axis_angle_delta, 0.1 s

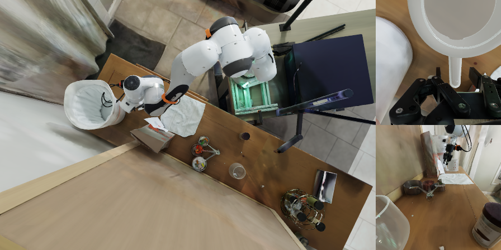R 643 148 79, 13 21 -97, -99 5 -12, 55. Camera 393 327 1368, 0 -4 -100, -99 14 0

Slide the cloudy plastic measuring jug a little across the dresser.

position: -0.2 -0.1 0.1; rotation: 0.00 0.89 0.46 0.3; gripper: 5.4
